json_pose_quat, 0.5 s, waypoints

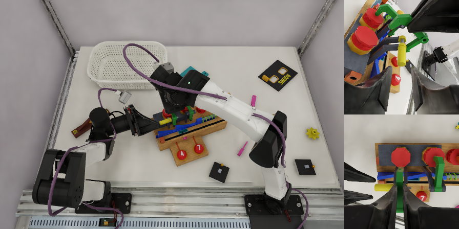R 284 63 205, 50 21 -84, 37 -93 -1, 10. L 245 118 163, 36 -93 0, -65 -25 72, 31. Camera -182 46 958, 50 1 -86, 1 -100 -1
{"right": {"position": [0.284, 0.063, 0.205], "rotation": [0.057, -0.943, -0.178, -0.276], "gripper": 0.010}, "left": {"position": [0.245, 0.118, 0.163], "rotation": [0.595, 0.694, -0.142, 0.380], "gripper": 0.031}}

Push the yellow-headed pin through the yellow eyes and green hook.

{"right": {"rotation": [0.057, -0.943, -0.178, -0.277], "gripper": 0.000}, "left": {"position": [0.258, 0.091, 0.166], "rotation": [0.593, 0.690, -0.143, 0.389]}}
